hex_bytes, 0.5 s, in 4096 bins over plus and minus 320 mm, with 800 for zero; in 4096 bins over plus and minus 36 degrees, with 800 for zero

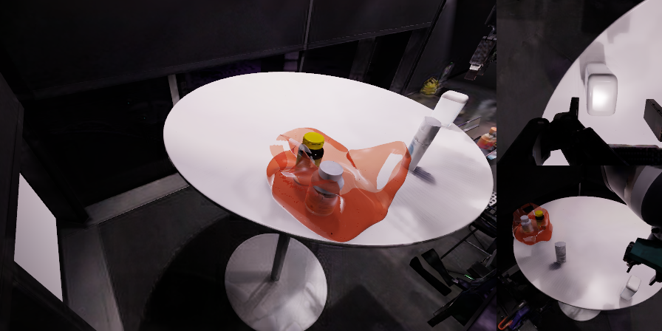R 625 192 664, 3 100 0, -79 2 -61, 66. Camera 350, 2 63 78, 100 -4 0

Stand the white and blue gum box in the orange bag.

80080B7FE7FE80E80D3F3
